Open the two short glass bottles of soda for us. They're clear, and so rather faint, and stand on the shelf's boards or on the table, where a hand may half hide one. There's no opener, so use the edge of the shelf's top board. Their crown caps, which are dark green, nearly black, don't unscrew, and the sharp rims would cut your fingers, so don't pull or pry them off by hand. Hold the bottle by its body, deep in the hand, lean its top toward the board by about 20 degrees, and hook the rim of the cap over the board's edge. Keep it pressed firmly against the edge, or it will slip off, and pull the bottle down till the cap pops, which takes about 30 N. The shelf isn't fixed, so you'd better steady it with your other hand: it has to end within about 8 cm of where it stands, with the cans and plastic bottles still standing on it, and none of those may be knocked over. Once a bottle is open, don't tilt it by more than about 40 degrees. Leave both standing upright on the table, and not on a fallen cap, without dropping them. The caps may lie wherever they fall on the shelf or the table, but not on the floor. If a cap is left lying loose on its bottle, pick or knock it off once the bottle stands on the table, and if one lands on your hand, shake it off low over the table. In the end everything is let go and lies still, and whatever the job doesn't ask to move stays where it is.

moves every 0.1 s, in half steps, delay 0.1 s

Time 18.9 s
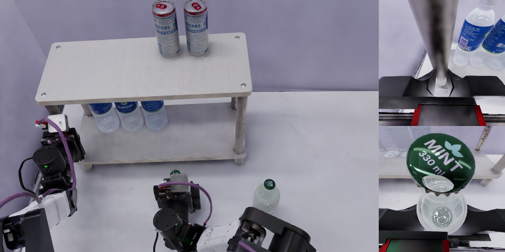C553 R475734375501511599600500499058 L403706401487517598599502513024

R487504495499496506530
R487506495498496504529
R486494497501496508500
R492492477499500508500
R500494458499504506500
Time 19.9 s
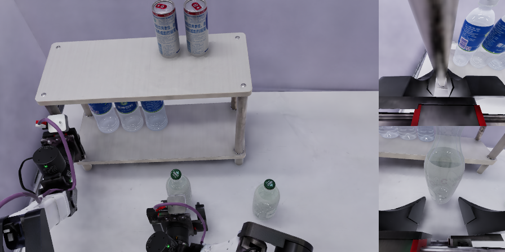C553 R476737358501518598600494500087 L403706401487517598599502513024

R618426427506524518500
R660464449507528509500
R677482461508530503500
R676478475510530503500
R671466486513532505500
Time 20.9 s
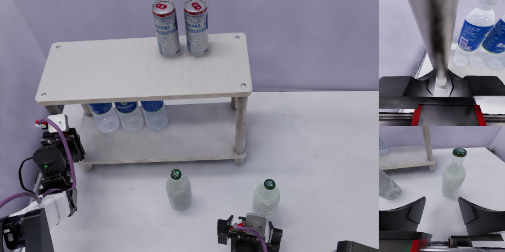C553 R522725344523514596597498477087 L403706401487517598599502513024

R537480505508512503500
R524480504508508503500
R522482502506508501500
R518482502506508503500
R514480503506508503500
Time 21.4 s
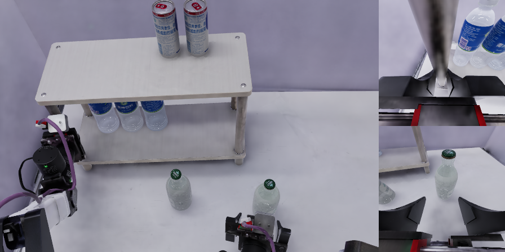C553 R526725344526513596597498474087 L403706401487517598599502513024

R512480503506506503500
R510478503508506503500
R508480503507506505500
R506486501506504503500
R504494502
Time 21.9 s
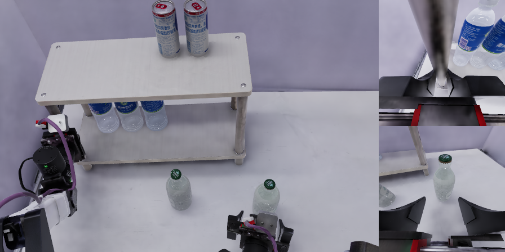C553 R528723345528511595596500472087 L403706401487517598599502513024

hold
hold
hold
hold
R502504498
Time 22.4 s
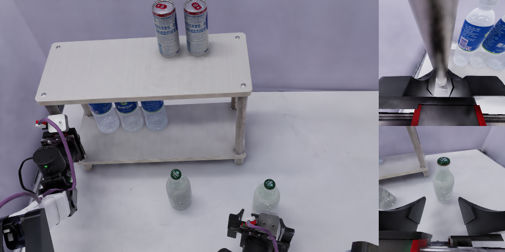C553 R528722345528510595596502471087 L403706401487517598599502513024

R502504498
hold
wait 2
R491498509500498502500
R482492518505496508500
R485494528507496507500
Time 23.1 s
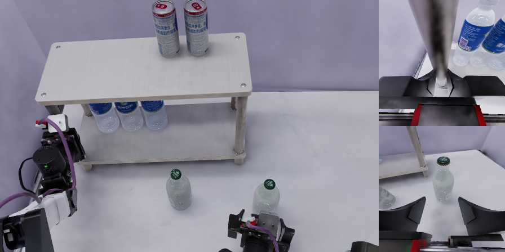C553 R528722345528510595596501471087 L403706401487517598599502513024

R487498533507496509500
R490508539507494507500
R490516541505492506500
R490522547506488503500
R489522551506486503500
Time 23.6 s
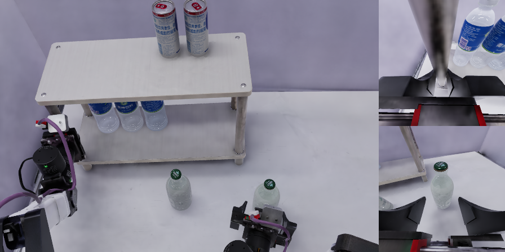C553 R530723351531506595595504469087 L403706401487517598599502513024

R494530565506486501500
R497534573506486499500
R499534570502486500500
R496530563500486498500
R485514552502486504500
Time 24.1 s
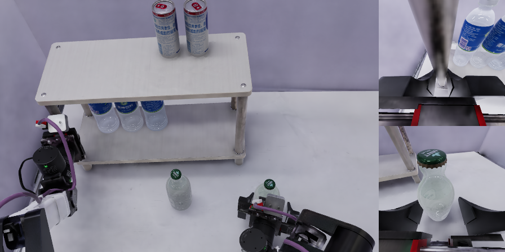C553 R537732361533506594594499467087 L403706401487517598599502513024

R478508542502488504500
R477510530502490504500
R476508524500490504500
R476506518500490504500
R475506516500490504500
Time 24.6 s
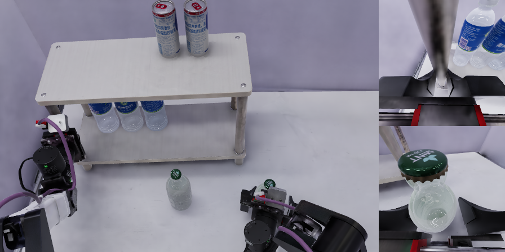C553 R538733366534505594594499466087 L403706401487517598599502513024

R475506514500490504500
R473506515500490504500
R473506515500490504500
R477508512500490502500
R487508507500492500500
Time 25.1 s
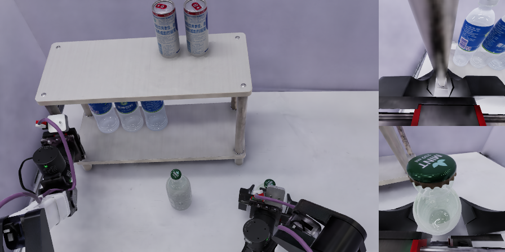C553 R537733367532505595595500468087 L403706401487517598599502513024

R494506503
hold
R500494500
R502496500
R504498500
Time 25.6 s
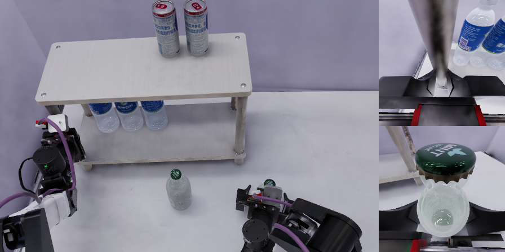C553 R535734368529505596596500471087 L403706401487517598599502513024

hold
hold
hold
hold
R502502498498502500460
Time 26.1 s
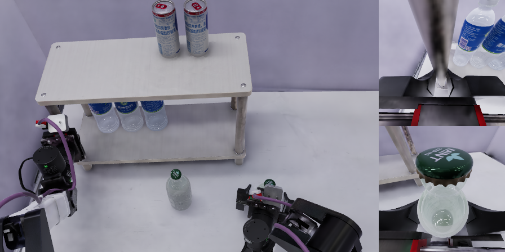C553 R535733368529505596596500471087 L403706401487517598599502513024

R502502498498500500460
R502502498498500500460
R500502498498500500460
R500502498498500500460
R500502498498500500460
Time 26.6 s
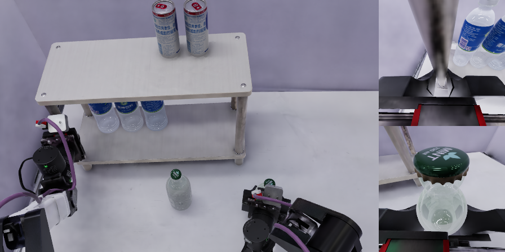C553 R535733368529505596596500471058 L403706401487517598599502513024

R496478502505500508490
R491454507511502515490
R491454507511502513490
R491454507513502515490
R491454509513502515490
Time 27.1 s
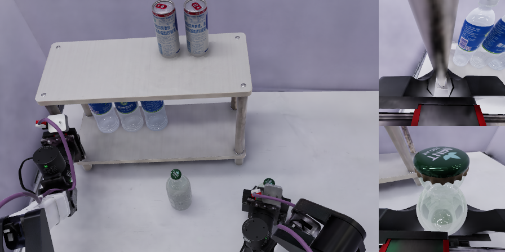C553 R535734368529506595596499471058 L403706401487517598599502513024

R489454509516502517490
R489454509516502517490
R489454509516502517490
R496464498498498500490
R503478486478496484490
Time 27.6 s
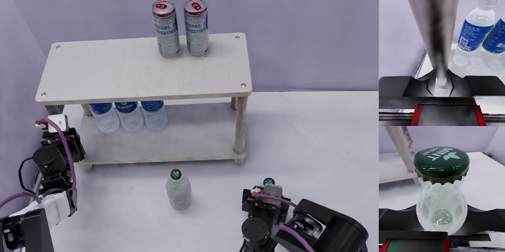C553 R535733368529506595596499471058 L403706401487517598599502513024

R484474481470492485490
R466480479467490489490
R442482485463486493490
R427482489461482496490
R421470493460480498490
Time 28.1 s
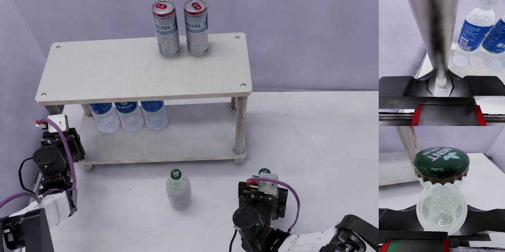C553 R531723366525517595597493476058 L403706401487517598599502513024

R423458497458480498490
R416438502456480498490
R410420506456478500490
R405400515460480502490
R406394523464480503490
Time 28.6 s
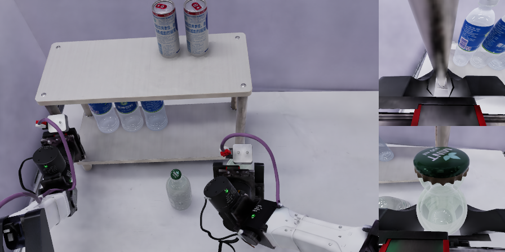C553 R514708368511539592599493491058 L403706401487517598599502513024

R421412536472486501490
R438434546478490498490
R464462544485496495490
R482472546494500497490
R493482537500504498490
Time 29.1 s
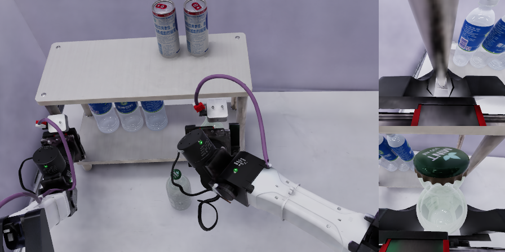C553 R499687375500548587600499501058 L403706401487517598599502513024

R493484531
R490488525
R488492523
R490496521
R490498521
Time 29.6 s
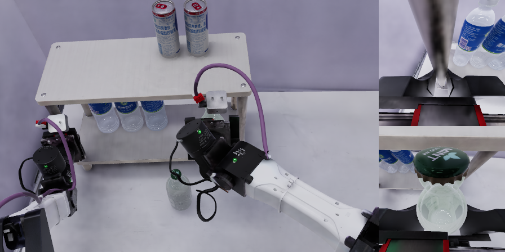C553 R499684377501550587600499500058 L403706401487517598599502513024

R490496521506502501490
R490496523506502501490
R492494521506502501490
R492490517506502503490
R493488513506502503490
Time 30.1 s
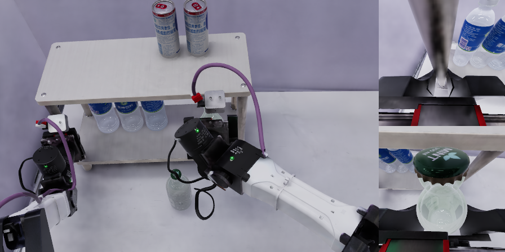C553 R498686379502550586600498499058 L403706401487517598599502513024

R497486506506502503490
R500490504
R502494502
R504498500
R504498498
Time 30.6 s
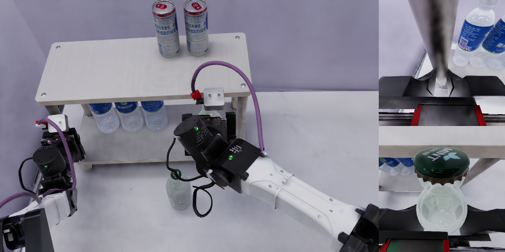C553 R497684380500548588600500499058 L403706401487517598599501513024

R504500498
R504500498
hold
hold
hold
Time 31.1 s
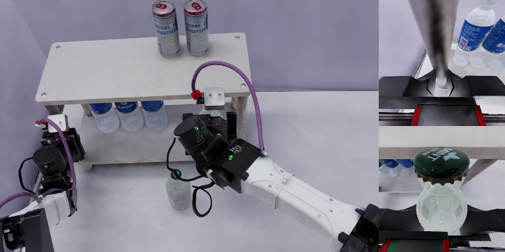C553 R498684380502548588600499498058 L403706401487517598599501513024

R492494519498496500490 L501522490494500499490
R484486542498494500490 L503542486486500497490
R494492559500498500490 L506570473476500496490
R510512565498504500490 L507598463465500493490
R531550555489506495490 L510620453455500492490
R533572551485506493490 L511640443449500491490
R531568547487506495490 L511638443449500491490
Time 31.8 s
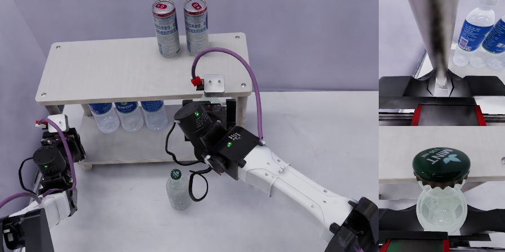C553 R498681388503545589600500496058 L403706401487517598599501513024

R529566548487504495490 L511638443449500491490
R519562532485502495490 L511638443449500491490
R510558519485498493490 L511638443449500491490
R510558519485498493490 L511638443449500491490
R510558521485498493490 L511638443449500491490
R512558521485498493490 L511638443449500491490
R512558521485498493490 L511638443449500491490
R510558521485498493490 L511638443449500491490
R510558521485498493490 L511638443449500491490
R512558521485498493490 L511638443449500491490
R512558521485498493490 L511638443449500491490
R511590513489496491490 L511638443449500491490
R511622505493494487490 L511638443449500491490
R510632501490492483490 L511638443449500491490
R509622493486490481490 L511638443449500491490
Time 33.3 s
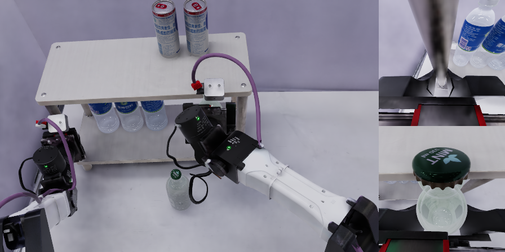C553 R498686389504543590600499496058 L403706401487517598599501513024

R509602485478488480490 L511638443449500491490
R508594481474488482490 L511638443449500491490
R529666463458482462490 L511638443449500491490
R549736447444478443490 L511638443449500491490
R534694459453480454490 L511638443449500491490
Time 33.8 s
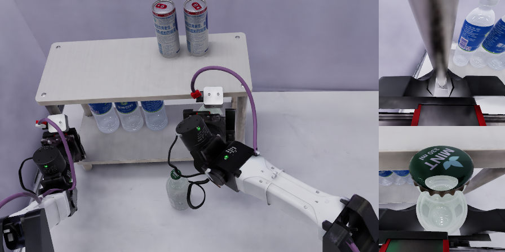C553 R498690390506538592600498495058 L403706401487517598599501513024

R519642468463484465490 L511638443449500491490
R508588477472488481490 L511638443449500491490
R493508493492492501490 L511638443449500491490
R494486497499494506490 L511638443449500491490
R494486497499494506490 L511638443449500491490
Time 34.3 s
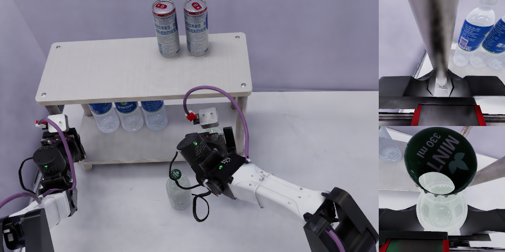C553 R502711386509551585598479502058 L403706401487517598599501513024

R493486495499494506490 L511638443449500491490
R494486497499494506490 L511638443449500491490
R494484497499494506490 L511638443449500491490
R496484496500496504490 L511638443449500491490
R500482498 L511638443449500491490
R502482498 L511638443449500491490
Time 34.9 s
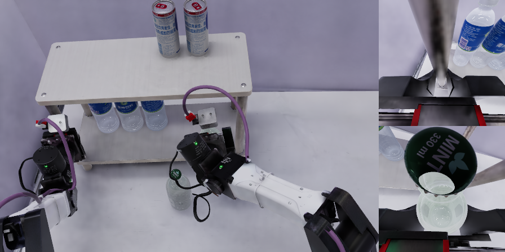C553 R501711386506553585598481505058 L403706401487517598599501513024

R504488500 L511638443449500491490
R504496500 L511638443449500491490
R502506500 L511638443449500491490
R502510500 L511638443449500491490
R502508500 L511638443449500491490
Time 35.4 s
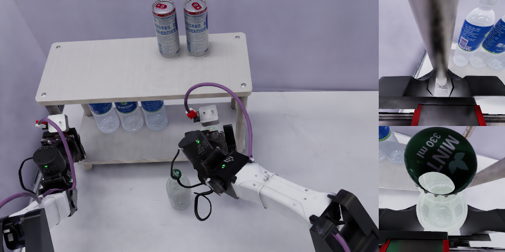C553 R501708385505552586598483505058 L403706401487517598599501513024

R497498506519504510490 L508612453459500492490
R493486515540506522490 L507586463469500495490
R504496502553510529490 L506562473478500496490
R517496492561514530490 L502538482488500497490
R520494482563514532490 L501516490496500500490
R516490476563512532490 L500496498504500502490
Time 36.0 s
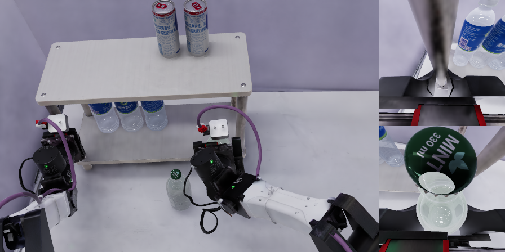C553 R505715384504538593599489500058 L403706401487517598599501513024

R514492475559510533490
R516494474555510531490
R514520477545508526490
R514558475534506519490
R508598477515502505490
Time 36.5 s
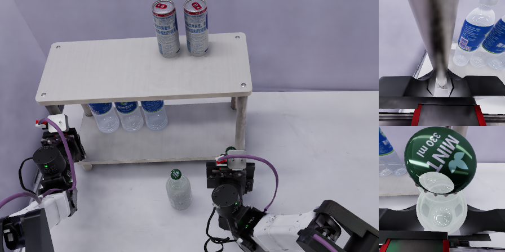C553 R509717379506510599600503494058 L403706401487517598599501513024

R508618477501500494490
R504592482495498490490
R502566484493496491490
R504556480491496487490
R508564477486494483490
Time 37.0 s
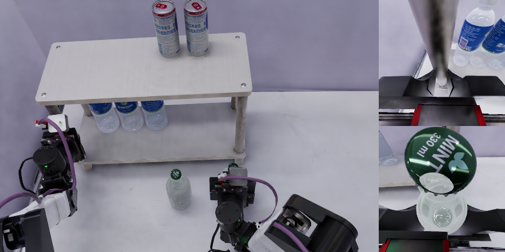C553 R511730378508508599600501492058 L403706401487517598599501513024

R515582470482494478490
R521600466475494470490
R517596468477494472490
R513586473480494476490
R510570475484494481490
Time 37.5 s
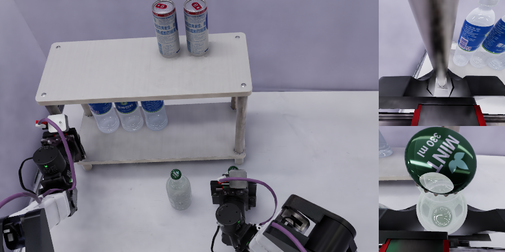C553 R513734376508512599600496492058 L403706401487517598599501513024

R510570475484494481490
R510570475484494481490
R510570475484494481490
R510570475484494481490
R510570477482494480490
R510568477482494480490
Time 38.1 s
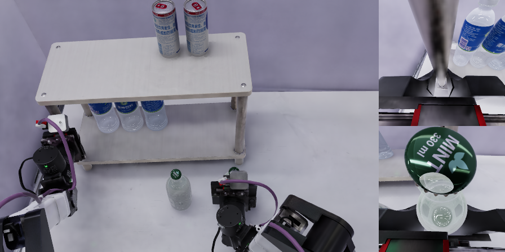C553 R513734376508510599600498492058 L403706401487517598599501513024

R510566479480494480490
R510566479480494478490
R510568479478494478490
R510568479478494478490
R505528491491498491530 L511486505508504499540
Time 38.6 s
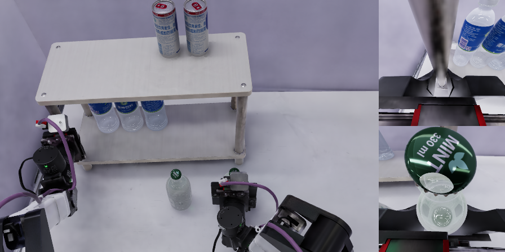C553 R513734376508509599600498492058 L403706401487517598599501513024

R500490504502504504530 L519472512514510499540
R500492504502504504529 L519472512514508499540
R499482508505502506500 L517472512514510499530
R505482487503506508500 L521482484508510497525
R509482467503510510500 L524490454502510498517
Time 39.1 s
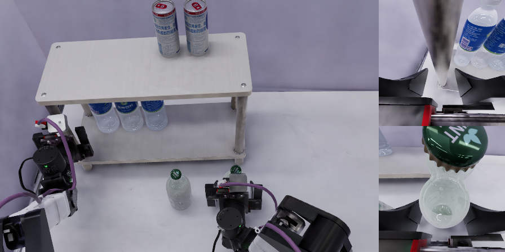C553 R513735375508510599600496492087 L403706401486517598599502514079

R513480426497508506500 L544498413490512497500
R514468396490508503500 L565510385478514496500
R514446392484502502500 L600514388468520499500
R510434399478498498500 L631522399460526500500
R517442424465490493500 L652532411454532500500
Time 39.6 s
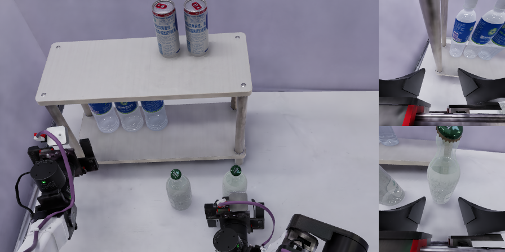C553 R512732359505515599600494496087 L411699385489521597599502511087

R524458439452482484500 L651540413452530501500
R532462455438470480500 L645526420454528500500
R526452461426462481500 L643506424460526498500
R526422475423458489500 L639500423462524498500
R522402480423456495500 L637502421460524500500
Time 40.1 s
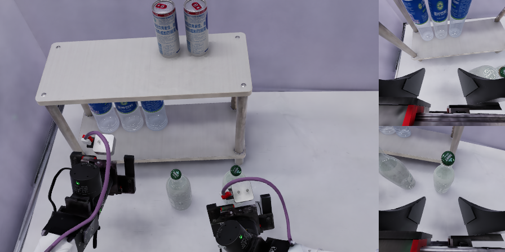C553 R513718350491539592599491513087 L440699370508543590599506488087

R509406511440464500500 L641502422460526500500
R498416538458472502500 L646502430462528502500
R494452545476484500500 L628504470470524501500
R492480543486492499500 L607506506478518500500
R496496524492498499500 L567508532486508497500
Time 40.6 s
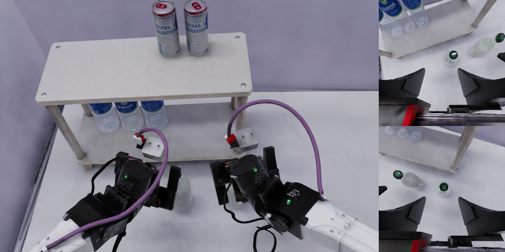C553 R513699359478559577596500528087 L467696359522559577594507468087

R500488518 L550506537491504495500
R502476516 L533506529495504492500
R503472514503502506500 L530502519497504490500
R505472512 L528502515497504490500
R503474510 L529500511499506490500
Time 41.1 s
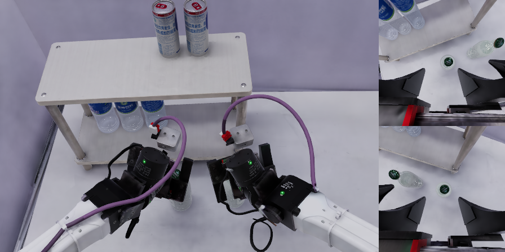C553 R513701360478563575596499529087 L471697363520563575594508468087

R505474512 L529500509499506490500
R505474512 L527502509497506490500
R503476510 L527502509497506490500
R502484504 L525500510499506490500
R500494498 L521498506501504492500
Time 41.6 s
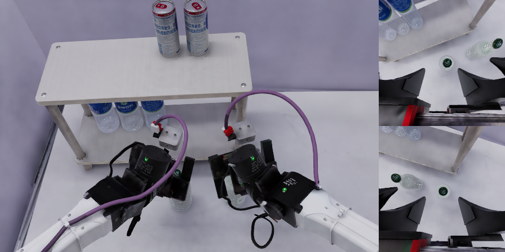C553 R513699361477561576596500529087 L473697364522564574594507466087

L513494505501502492500
L506496503
hold
hold
hold
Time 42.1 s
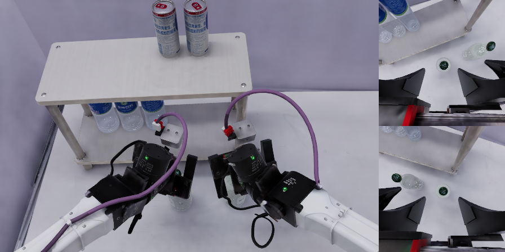C553 R513699361477562575596500529087 L475697365526563574594503465087

hold
hold
hold
hold
hold
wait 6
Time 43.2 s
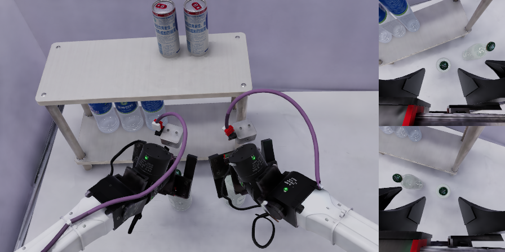C553 R513698361477561576596500529087 L475697365526563574594503465087

hold
R497504508502500500460 L504504504502498500460
R494508517502498500460 L511506509502498498460
R492516525502498500466 L515514515502498498466
R491526533500498500493 L520520518502498498493
R493532531 L515518515502500498500
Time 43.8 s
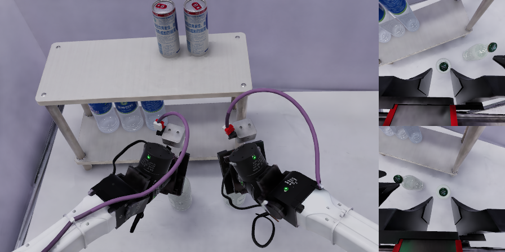C553 R513697362477560576596501529045 L476698366525563573594503466046

R494538527495500494500 L511516509500500498500
R494532517495498494500 L507508505
R495526513 L506506501
R495520511 L504506500
R495518511 L504504500
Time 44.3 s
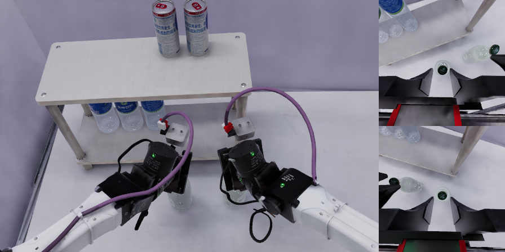C553 R513700365477561576596501528043 L477700367524563573594503466044

R495516511 L504504500
R495518511 L504504500
R495516509 L502506498
R497508506 L502506496
R496500504 L500508496
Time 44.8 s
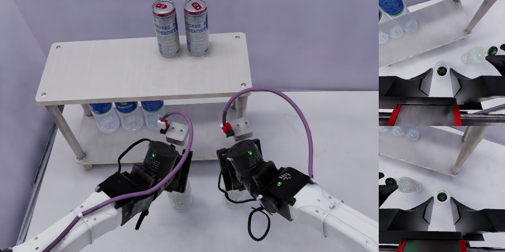C553 R512702366478562575596500529043 L477700368525562574594502466044

R498496502 L500508496
R498496502 L500506496
L500504496
hold
hold
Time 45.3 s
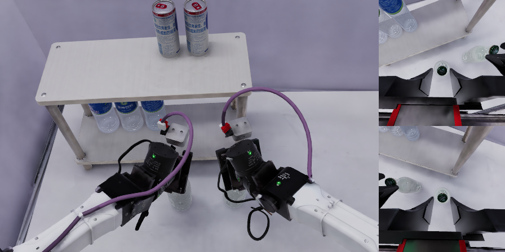C553 R512703366477562575596499529043 L477701368525563573594502466044

hold
hold
R500498500500500502480 L500498500500500500480
R500498500500500500480 L500498500500500500480
R500498500500500502485 L500498500500500500485
